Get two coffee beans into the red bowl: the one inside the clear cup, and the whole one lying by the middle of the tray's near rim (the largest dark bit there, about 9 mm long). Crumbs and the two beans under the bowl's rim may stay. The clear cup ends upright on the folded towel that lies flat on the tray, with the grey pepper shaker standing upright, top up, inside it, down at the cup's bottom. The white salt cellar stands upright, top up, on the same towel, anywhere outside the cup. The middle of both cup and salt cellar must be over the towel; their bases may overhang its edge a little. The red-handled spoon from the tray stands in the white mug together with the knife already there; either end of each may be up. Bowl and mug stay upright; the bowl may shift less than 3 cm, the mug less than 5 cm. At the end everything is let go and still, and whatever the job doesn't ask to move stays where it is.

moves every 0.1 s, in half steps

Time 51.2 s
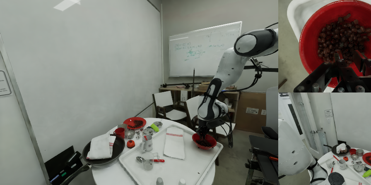C515 R609645435499600501407499464022e630485380

R432402399500480500540
R411436367500476498539
R402464353500472498530
R401478357502472498521
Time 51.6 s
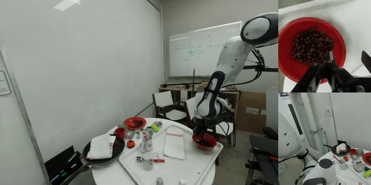C515 R595636419499600498412499453054e624476371

R403484366504472499513
R408484373506472501500
R406484379506472501500
R406482381506472501500
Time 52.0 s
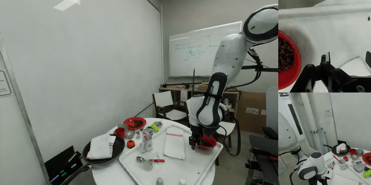C515 R578637400500600498420499440062e614474362

R406482381506472501500
R403482382506472501500
R403484382505472503500
R403484382505474503500
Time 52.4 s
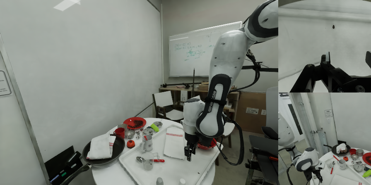C515 R562636381500600498430499429062e605474352

R403486386505474503500
R401490392505474503500
R402496396503474503500
R420508417504478501500
